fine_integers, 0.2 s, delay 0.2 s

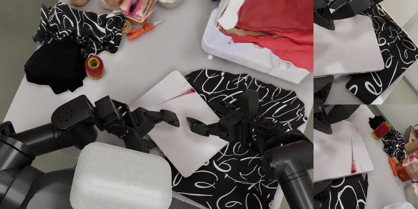R 380 -60 51, 5 82 -57, 80 -37 -46, 92. L 272 -26 47, 15 -65 -75, -81 36 -47, 92. Camera 138 -53 1303, 16 8 -98, 46 -89 0
37960,-5964,5129,-20087,-9828,-5780,9240,27238,-2590,4689,13368,-24194,10113,9240

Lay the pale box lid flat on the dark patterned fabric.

36866,-11818,5064,-21635,-6760,-7285,9223,29086,-6310,4979,10129,-26290,9109,9240
